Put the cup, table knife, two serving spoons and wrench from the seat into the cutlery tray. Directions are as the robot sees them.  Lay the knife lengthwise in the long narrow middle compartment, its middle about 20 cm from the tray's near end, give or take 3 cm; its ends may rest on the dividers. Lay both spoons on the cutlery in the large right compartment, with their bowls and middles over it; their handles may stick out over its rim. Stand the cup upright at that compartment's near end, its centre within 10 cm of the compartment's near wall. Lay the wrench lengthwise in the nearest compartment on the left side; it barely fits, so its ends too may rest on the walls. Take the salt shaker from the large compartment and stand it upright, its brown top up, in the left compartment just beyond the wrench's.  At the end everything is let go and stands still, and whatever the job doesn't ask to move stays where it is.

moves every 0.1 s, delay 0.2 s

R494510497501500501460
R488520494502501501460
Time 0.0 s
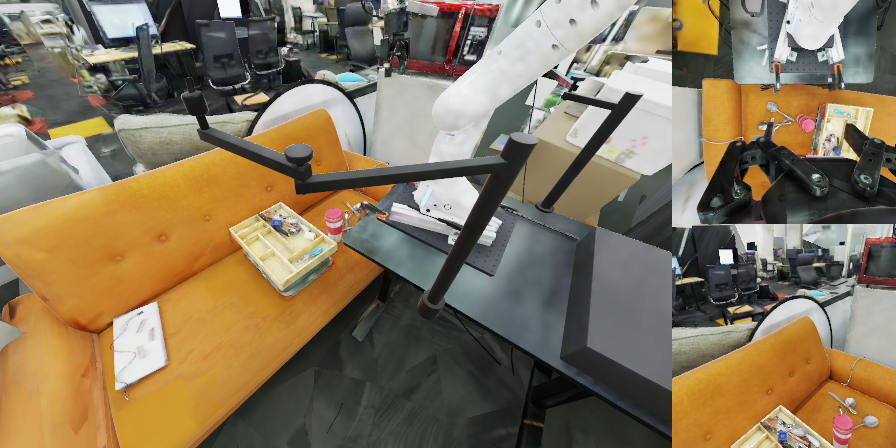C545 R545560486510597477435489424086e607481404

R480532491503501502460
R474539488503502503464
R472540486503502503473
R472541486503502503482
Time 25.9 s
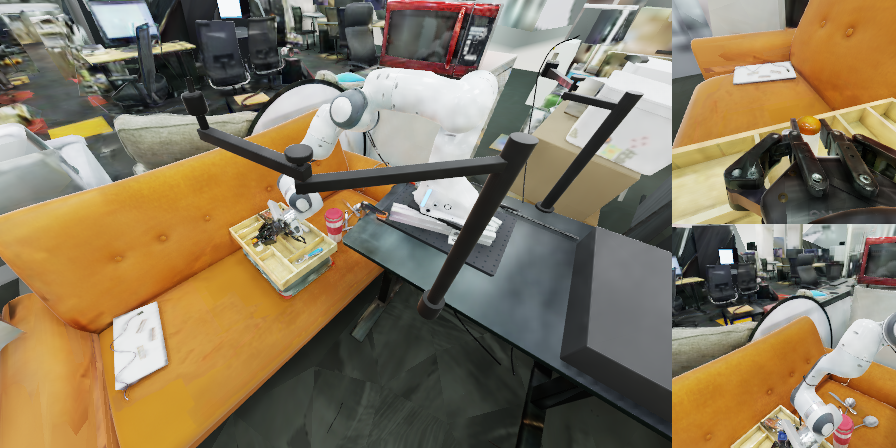C545 R404704426418539458458507590029e511578456

R499511498
R499509497
R498508499
R499508500
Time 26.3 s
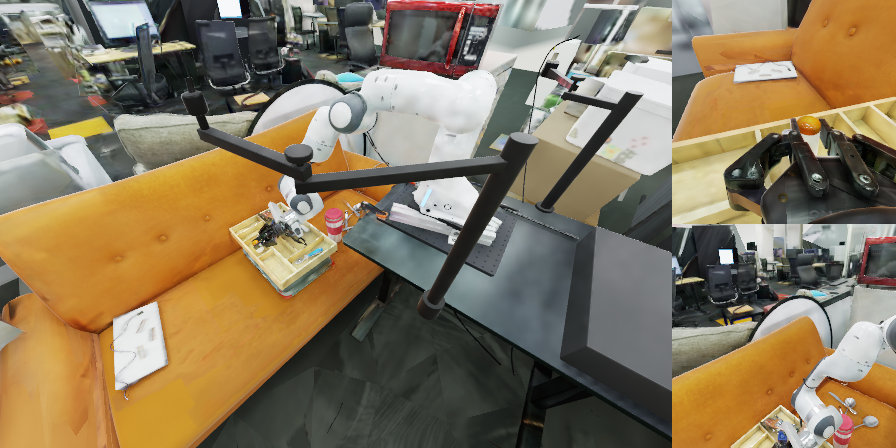C545 R404706426418539458457505590029e510578454

R500508501e499507491
R500508501e499506492
R500508499
R500506498
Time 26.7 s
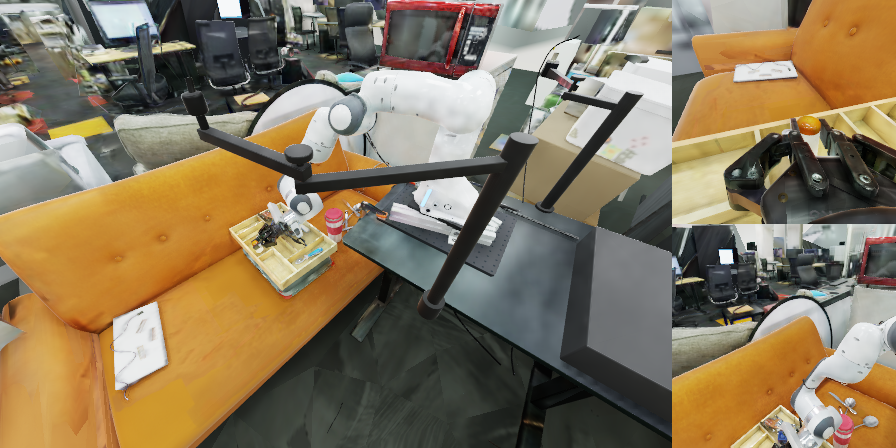C545 R404707426417538458457505590029e509579452

R500505498
R500505500
R501505501
R501504501
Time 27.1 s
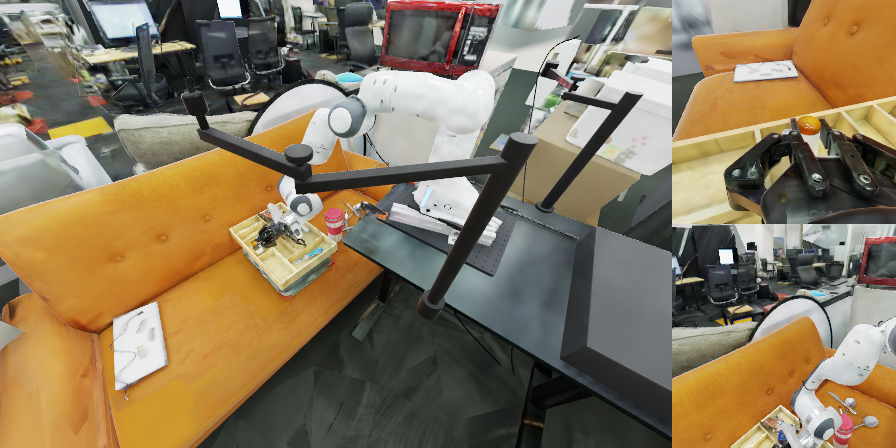C545 R403707426418538458457506590029e509579451

R500500500
hold
hold
hold
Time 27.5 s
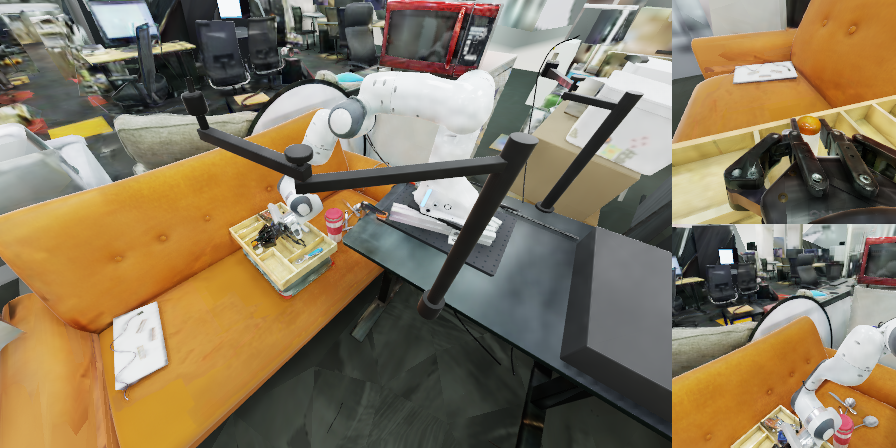C545 R403707426417538458457507590029e509580451

R500500500500500500523
R500500500500500500523
R500500500500500500523
R500500500500500500515
R499499500500500500507
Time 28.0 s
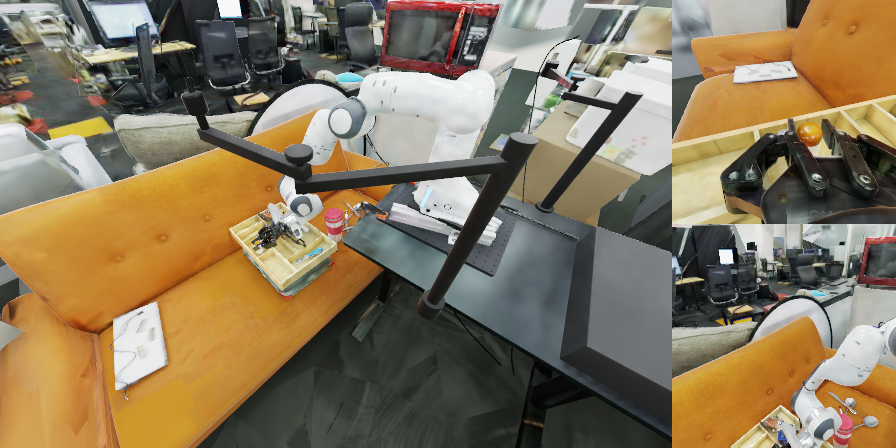C545 R403708426417538458457507590045e509580451

hold
hold
hold
hold
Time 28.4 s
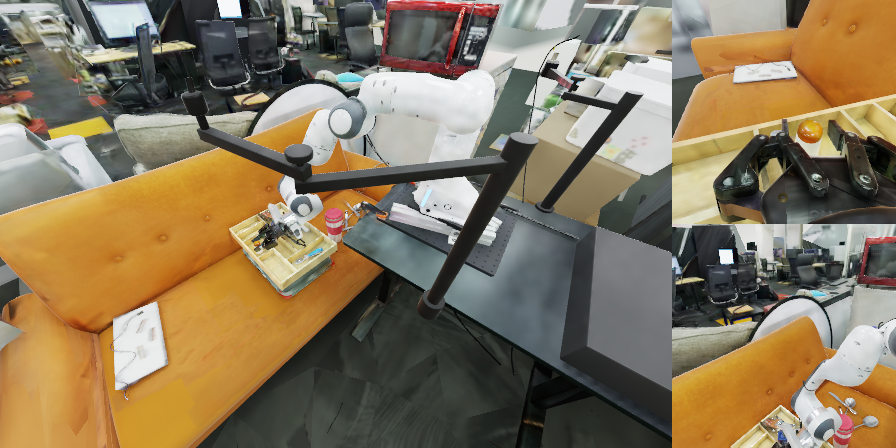C545 R403708426417538458458507590052e509580451

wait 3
R507489503
R513480507
R527468518501497498500
R540458528502494496500
R547462535504490494472
R551470537505487492472
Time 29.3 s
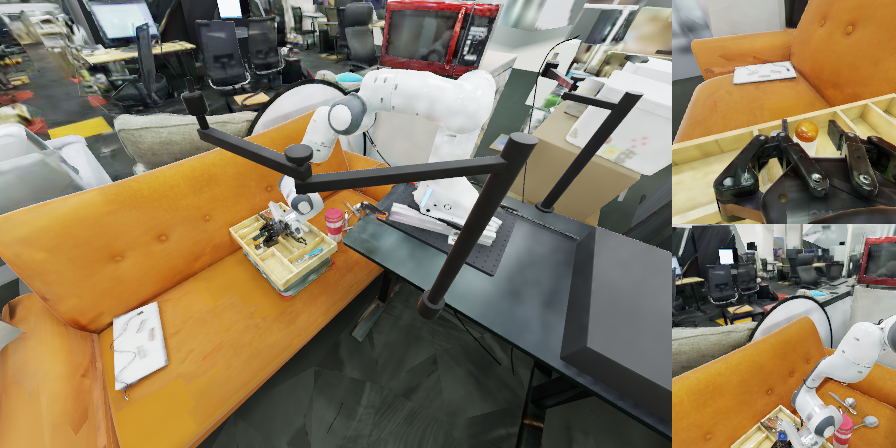C545 R405705428418538458458508590052e509576453

R553480536505485490475
R541486521503488492484
R539490519502488492493
R539492519503487492500
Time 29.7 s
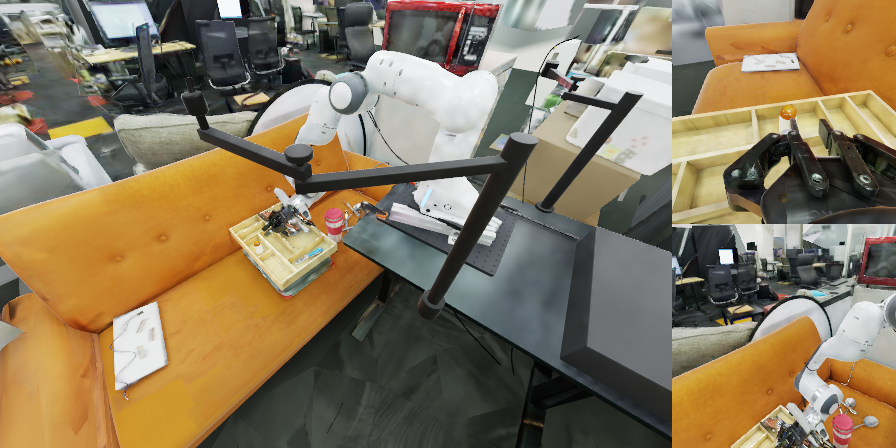C545 R415699440425546452449506586027e511564461

R543493525504485491500
R544492530504484491500
R545490531505484491500
R544490530505484491500
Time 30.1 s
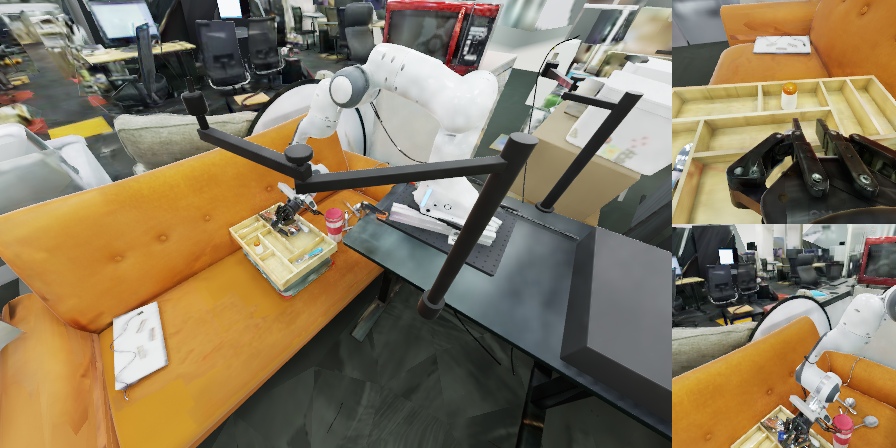C545 R425700448435554446439506579024e511559463

R544490529505484491500
R544490528505484491500
R544490528505484491500
R545491528506484491500
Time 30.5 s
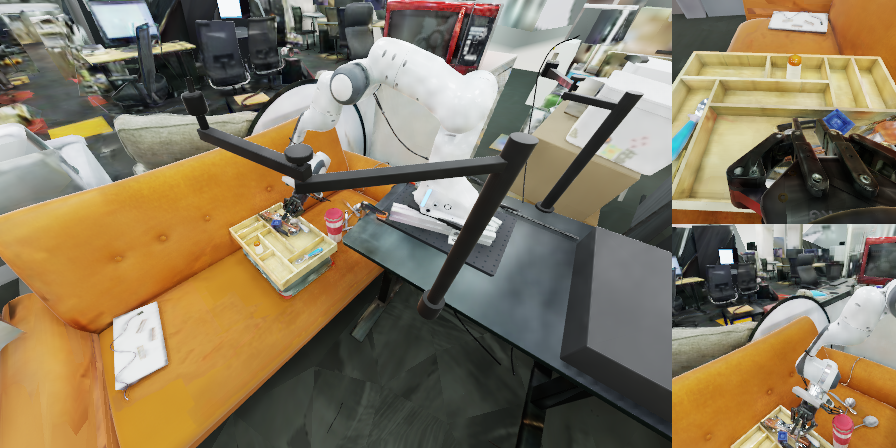C545 R435700460448563442429506570024e512555464

R545491528506484492500
R545491527506484492500
R545492528506484493500
R545493528506484493500
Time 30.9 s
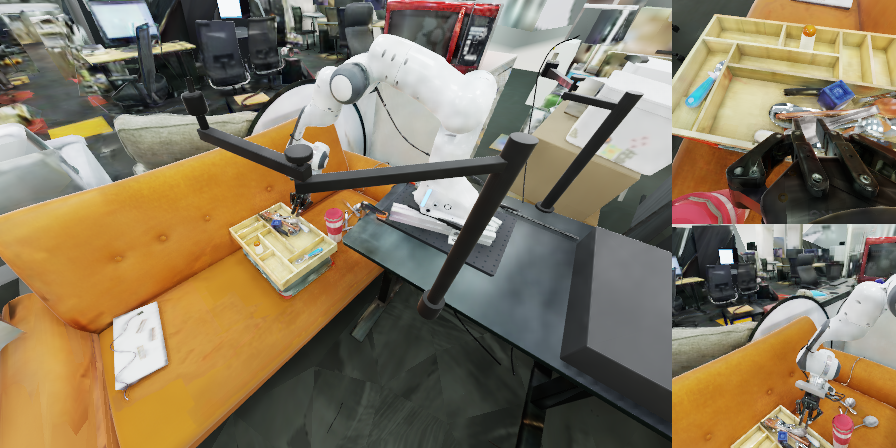C545 R447701471464573442418506557024e512553464

R543494528506485494500
R542496528507484495500
R542498528507483495500
R540499527507483496500
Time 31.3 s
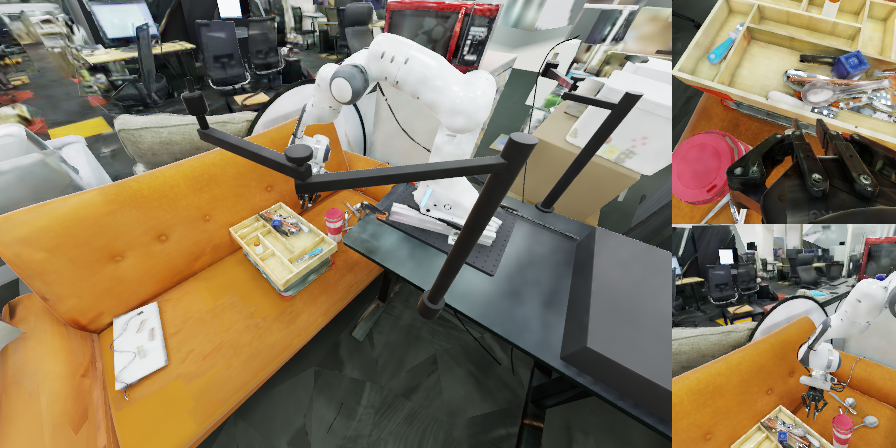C545 R457702481476580444412507547024e512552464

R540501528507483497500
R541504529508482498500
R541507529508482498500
R542512530509482498500
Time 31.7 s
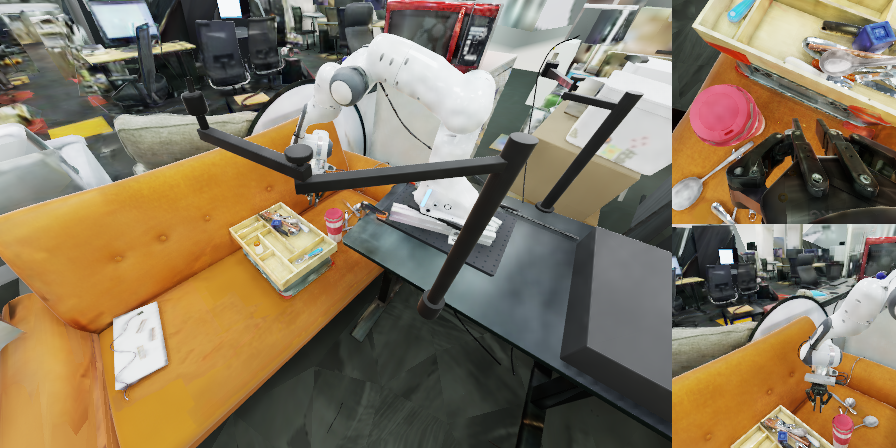C545 R466703490487586450407507535024e512552463

R542515531509482498500
R540516530509482499500e502508504
R540518531510482499500e503509505
R539520532510482500500
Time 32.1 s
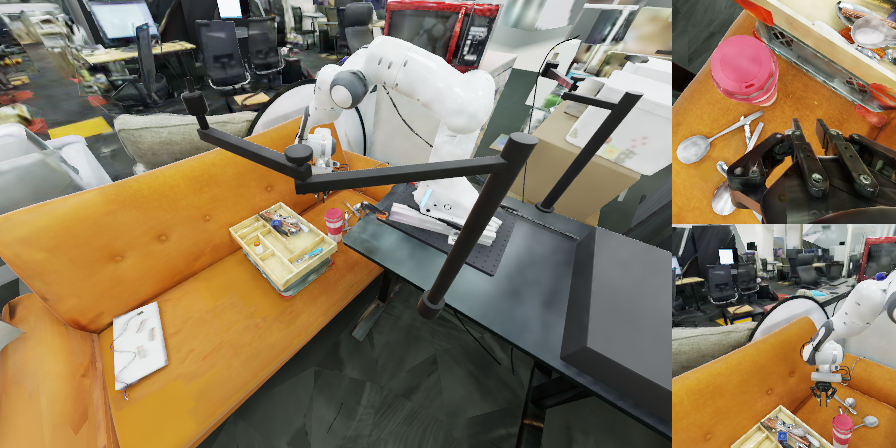C545 R476706499496590457402506521024e512553463

R538519531509483500500
R539520532509483501500
R539522533509482501500
R538522532508483502500
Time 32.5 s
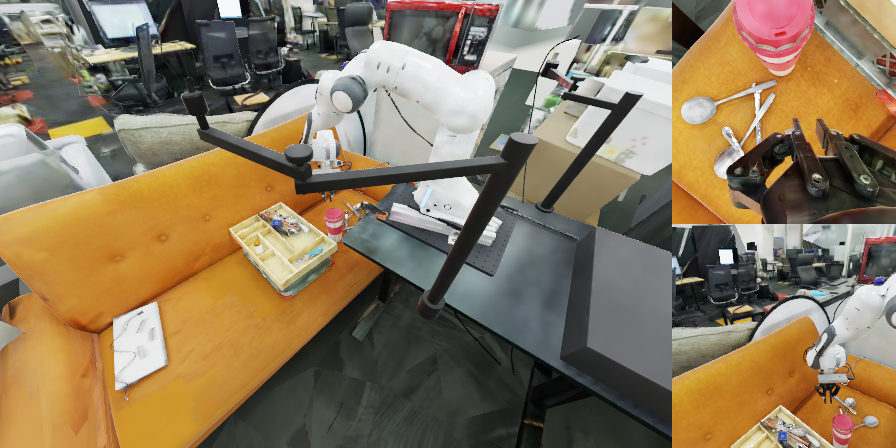C545 R486712510503595469400505504024e512557464

R539523532508482502500
R538524533508482502500
R536524532508483503500
R535526532508482504500
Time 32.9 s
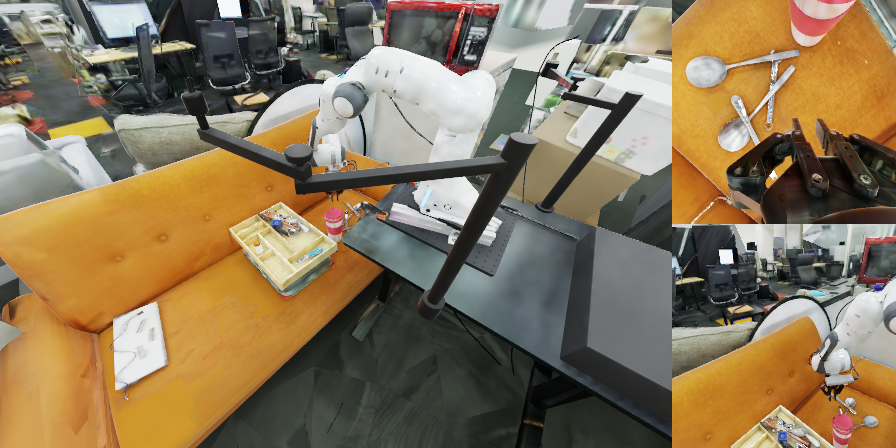C545 R494718518506597478400504491024e513561466

R534527532508482504500
R532527531507483505500
R529527529507484505500e525522527
R526526526506486506500e527521527
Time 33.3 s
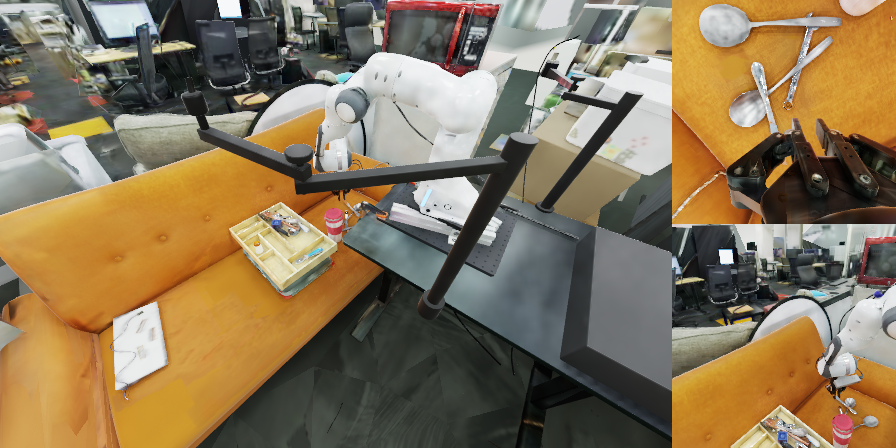C545 R505725528506599491404504473024e517567470

R522524522504488505500
R519521519503489505500
R515516515502491504500
R510516510502493503500
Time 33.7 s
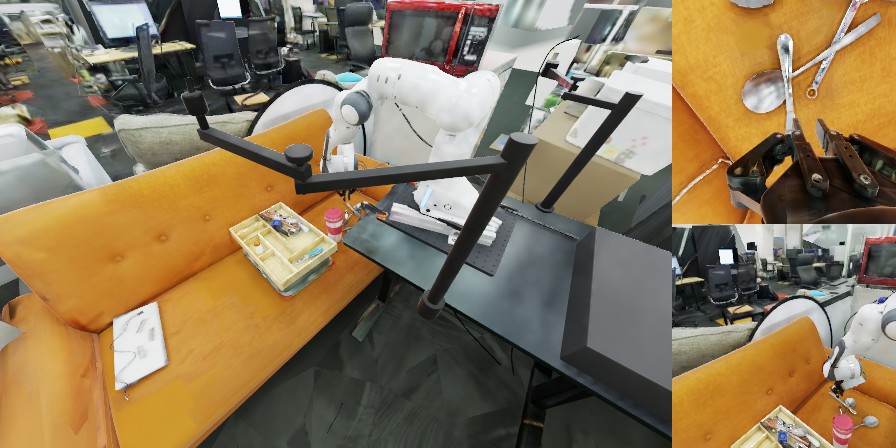C545 R511732535503600498407502463024e522572475

R507515506501494502500
R505515503500495501500
R505515502500496501500
R506515502500496501500e513513508
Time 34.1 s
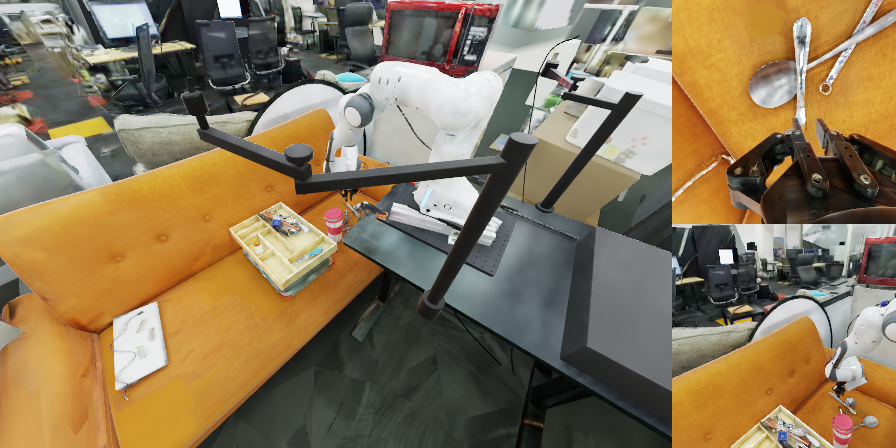C545 R512735537501600500408501460024e525575477

R507514503500497501500e513512508
R508513503
R508510503
R506507502
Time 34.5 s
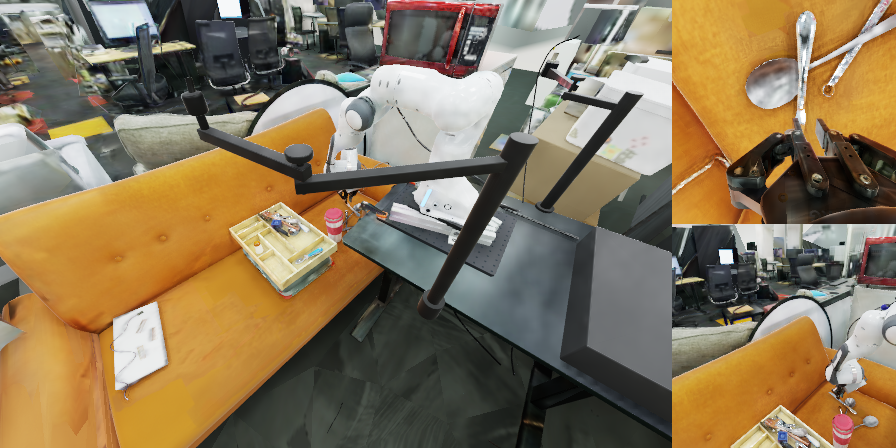C545 R512738537501600501410501457024e526578478

R505505501
R505504500
R506503500
R506503500
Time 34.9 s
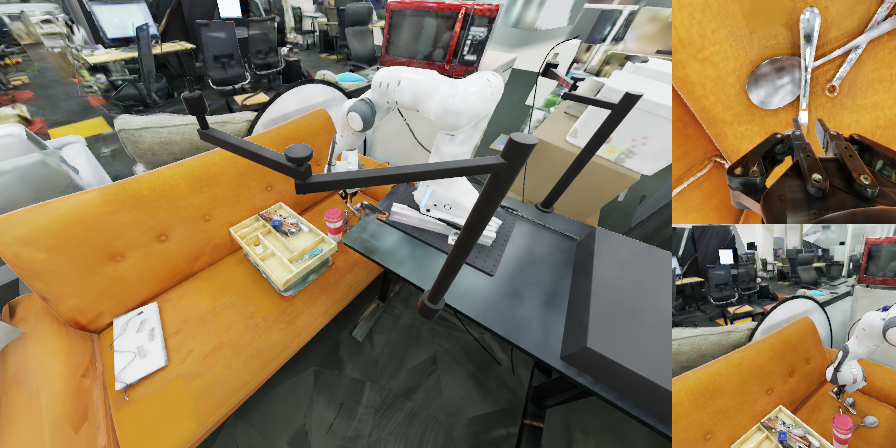C545 R513739538500600501410501457024e528580478

R506503500
R504502500
R502501500
hold
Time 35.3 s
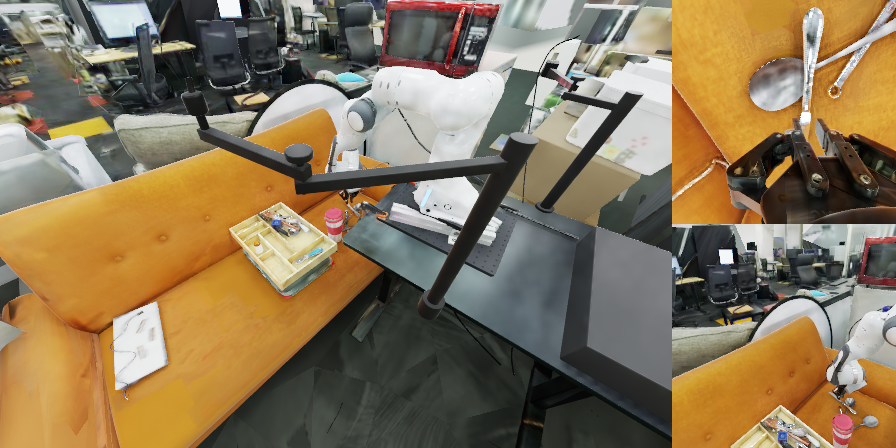C545 R514740538500600500410500457024e528580479

hold
hold
hold
hold
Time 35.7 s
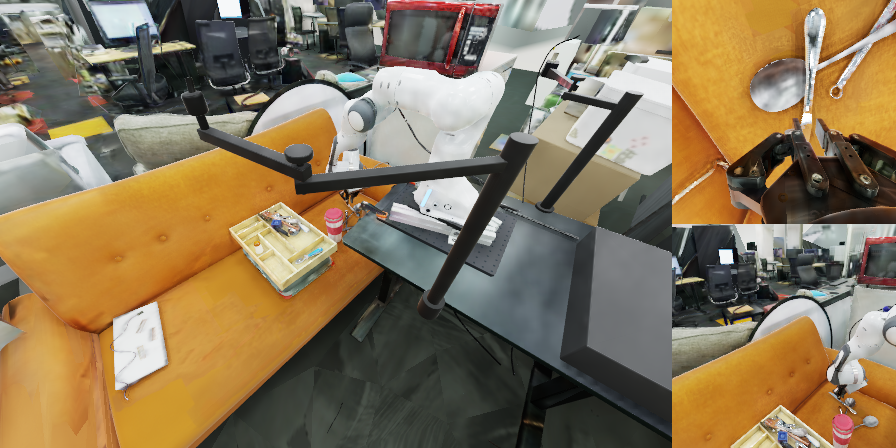C545 R514740538500600500410500457024e529581479

hold
R500503499
R500506499
R500507498
R500509498
R499510498500499500500
